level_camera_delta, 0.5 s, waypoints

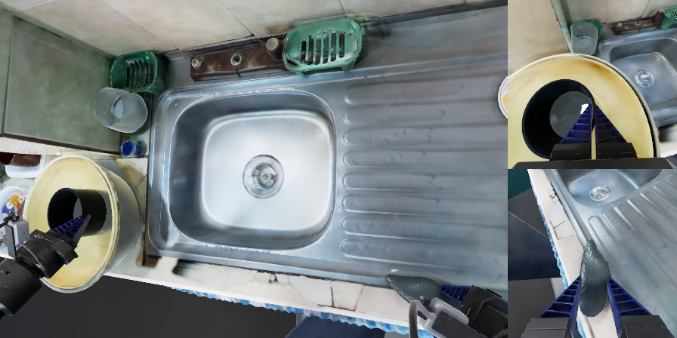R 12 675 -160, -61 76 21, 46 13 88, 44. L -690 581 -30, 17 69 71, 97 0 -24, 8. Camera 696, -42 90 10, 91 42 0

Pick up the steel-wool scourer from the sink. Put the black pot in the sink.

R499500500500501499456 L504462505502508504492
